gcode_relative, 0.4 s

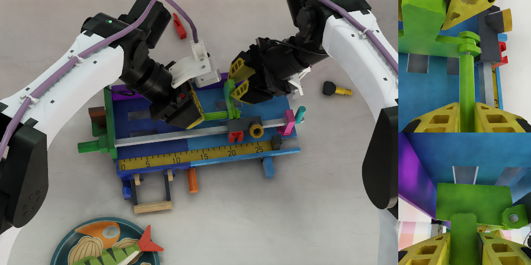R 425 -103 104, -7 69 -72, -99 -14 -4, 22. L 379 -36 84, -22 -68 -70, -91 -11 40, 12. Camera 3 2 859, 40 -5 -91, -3 -100 4

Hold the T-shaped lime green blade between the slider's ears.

T1 G91 G1 X0.0 Y0.0 Z0.0 A0.0 B0.0 C0.0 S0.0
T2 G91 G1 X0.2 Y-3.5 Z-0.6 A0.0 B0.0 C0.0 S0.0
